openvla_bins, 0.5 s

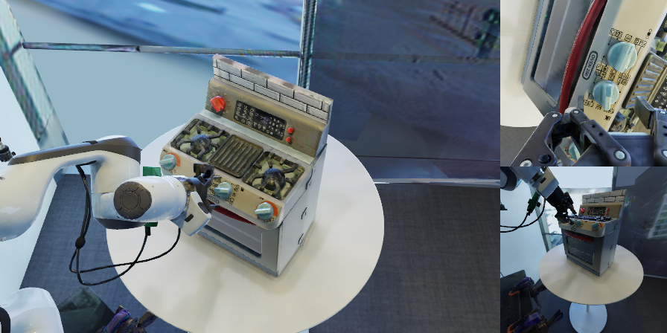R -87 63 1203, 36 1 93, 8 -100 -2, 66. Camera 1338, 0 -65 -76

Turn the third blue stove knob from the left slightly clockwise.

123 128 116 129 128 128 255
